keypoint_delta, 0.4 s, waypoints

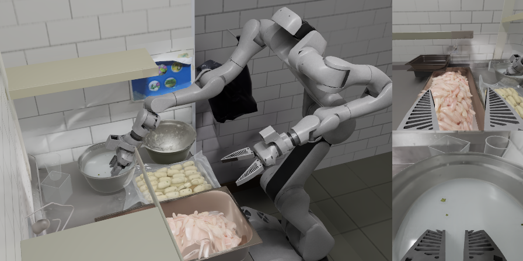R -385 1295 1527, -56 82 -15, -26 -1 97, 41. L 126 1058 1285, -88 35 -32, -34 -1 94, 119. Camera 1345, 0 56 83, 100 0 0

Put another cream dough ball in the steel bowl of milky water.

R548413512465465483461466491
